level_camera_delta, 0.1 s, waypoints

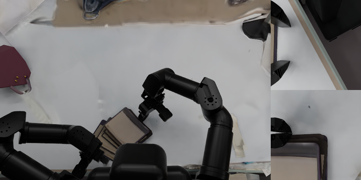R 14 1184 410, -25 94 -21, -70 -33 -63, 0. L -209 1199 207, 0 100 0, -87 0 50, 76. Camera 1198, -2 90 44, 100 2 0

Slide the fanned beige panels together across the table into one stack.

R497500495499500501500 L500501500500500500499
